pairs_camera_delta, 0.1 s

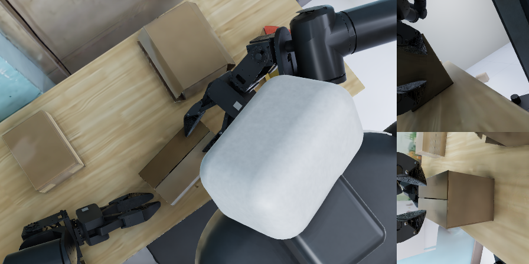R -2 18 1023, -49 65 57, 74 66 -12, 42. L -100 152 1085, 89 -31 32, -40 -23 89, 45. Camera 1159, 0 -17 -99

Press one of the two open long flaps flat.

R: position x=-1 y=+6 z=+18 rotation rx=+0.0 ry=+0.1 rz=+0.5 grip=-16 | L: position x=+1 y=+1 z=+3 rotation rx=-3.1 ry=+3.6 rz=-0.6 grip=-1
